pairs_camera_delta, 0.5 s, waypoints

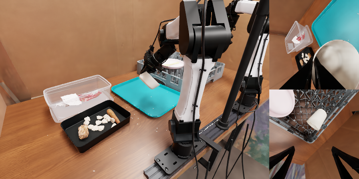R 595 -314 983, 2 66 75, 13 -75 65, 93. L 40 -87 712, -61 52 60, 79 43 44, 6. Camera 475, -1 -87 -50

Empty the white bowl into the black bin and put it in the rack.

R: position x=+0 y=+0 z=+0 rotation rx=+0.0 ry=-0.1 rz=-0.1 grip=+1 | L: position x=+60 y=-33 z=+36 rotation rx=+11.1 ry=+3.9 rz=-10.6 grip=-6
